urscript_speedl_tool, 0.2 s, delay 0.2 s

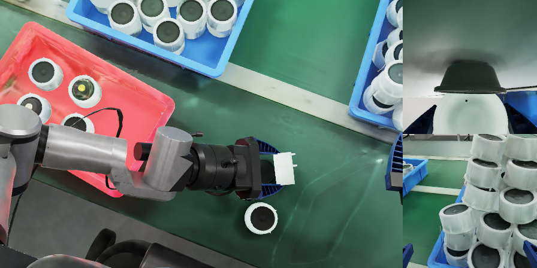R 390 810 114, 7 29 95, 99 5 -9, 102. L 160 1003 89, 81 59 3, -8 5 100, 62. Camera 1047, 0 99 16, 100 0 0

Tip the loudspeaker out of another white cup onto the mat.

speedl(in_tool([0.000, 0.000, 0.000, 0.00, 0.00, 0.00]), a=5) # right
rq_move(0) # right
speedl(in_tool([-0.044, -0.021, 0.036, -0.15, 0.19, -1.99]), a=5) # left
rq_move(141) # left
